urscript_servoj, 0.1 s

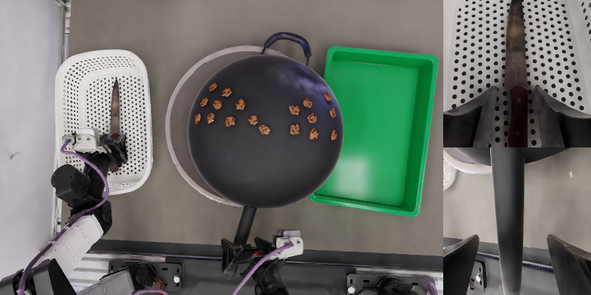R joints 86 86 46 -15 46 90, 118 44 91, 72 36 -59, -6 -81 -58, 87. L joints 22 95 23 44 20 10, 362 400 25, 90 0 -44, 0 -100 0, 48. Camera 301 3 857, 4 12 -99, 2 -99 -12
servoj([1.5085, 1.5064, 0.8092, -0.2576, 0.7941, 1.5643]) # right
rq_move(0) # right
servoj([0.3908, 1.6501, 0.4072, 0.7708, 0.3447, 0.1791]) # left
rq_move(114) # left

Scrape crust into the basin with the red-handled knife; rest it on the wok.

rq_move(120) # right
rq_move(241) # left
